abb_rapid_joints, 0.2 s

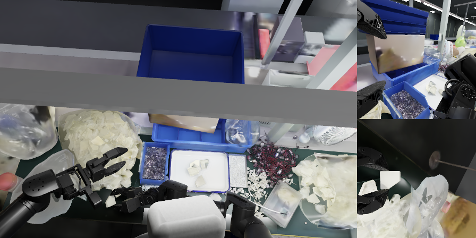R joints -37 -6 86 -87 2 18 24, 227 309 50, -4 83 -56, 89 29 36, 43. L joints 85 74 59 -124 -27 -25 7, 375 225 279, 58 -74 -32, -25 22 -94, 92. Camera 72 14 1265, 44 2 -90, 7 -100 1
T_ROB_R: MoveAbsJ [-36.5,-6.2,86.3,-87.0,1.7,18.2,23.7], vmax, fine, tool0;
T_ROB_R: g_MoveTo 43.2;
T_ROB_L: MoveAbsJ [85.4,74.4,59.4,-124.0,-26.7,-25.4,6.6], vmax, fine, tool0;
T_ROB_L: g_MoveTo 92.4;

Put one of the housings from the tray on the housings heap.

T_ROB_R: MoveAbsJ [-36.8,-6.0,86.7,-87.1,1.8,19.2,23.6], vmax, fine, tool0;
T_ROB_R: g_MoveTo 31.1;
